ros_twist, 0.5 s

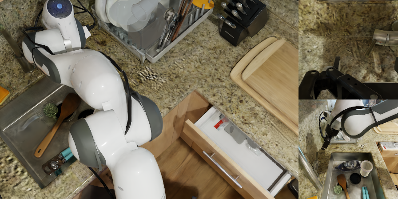R 658 517 344, 31 42 -85, -81 59 0, 88. Camera -13 4 1319, 43 9 -90, 19 -98 0

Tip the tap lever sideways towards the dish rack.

twist: {linear: {x: -0.001, y: 0.001, z: 0.001}, angular: {x: 0.00, y: 0.00, z: 0.00}}
gripper: {position: 0.088}
